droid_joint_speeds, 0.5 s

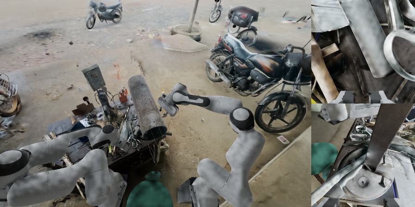R joints 140 -64 -109 -107 -23 119 -49, 516 -16 165, -43 50 -75, 77 64 0, 45. L joints -66 -58 108 -169 100 125 18, 253 328 46, -2 -1 -100, -44 -90 2, 15. Camera -109 10 1072, 62 3 -78, 5 -100 0

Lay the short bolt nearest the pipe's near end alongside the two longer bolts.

[0.00, 0.00, 0.00, 0.00, 0.00, 0.00, 0.00, 0.40, -0.08, -0.06, 0.14, 0.05, 0.13, -0.01, -0.05, 0.80]
